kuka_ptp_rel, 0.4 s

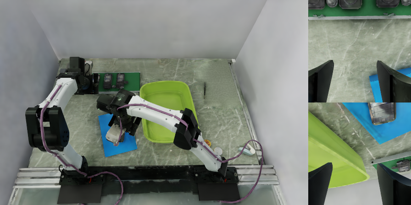R joints 66 132 131 -86 7 -90, 237 91 135, 15 0 -99, 39 92 6, 68. L joints 0 96 74 -37 0 -1, 394 308 123, 53 1 -85, 2 -100 0, 67. Camera -184 8 942, 53 -3 -85, -2 -100 2

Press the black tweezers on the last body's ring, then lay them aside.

R: PTP_REL {A1 -9.74, A2 -14.33, A3 -22.43, A4 17.47, A5 10.64, A6 26.81}
R: GRIP(68.0)
L: GRIP(67.8)
